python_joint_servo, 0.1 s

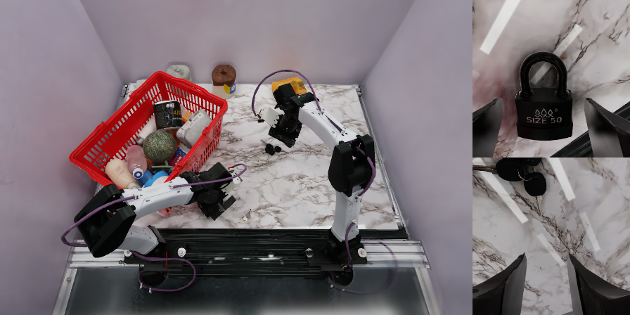R joints 22 117 102 -62 1 -45, 401 -172 100, 20 7 -98, 91 -39 16, 41. L joints -50 80 40 -31 0 0, 163 120 24, 21 -24 -95, -77 -64 -1, 81. Camera -147 38 932, 49 -1 -87, 0 -100 1
right.servo_j([0.381, 2.041, 1.772, -1.078, 0.023, -0.794])
right.gripper.move(0.041)
left.servo_j([-0.868, 1.390, 0.695, -0.543, -0.007, 0.008])
left.gripper.move(0.081)

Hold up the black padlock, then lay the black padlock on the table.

right.servo_j([0.381, 2.041, 1.772, -1.076, 0.023, -0.794])
right.gripper.move(0.040)
left.servo_j([-0.867, 1.390, 0.695, -0.542, -0.007, 0.009])
left.gripper.move(0.080)
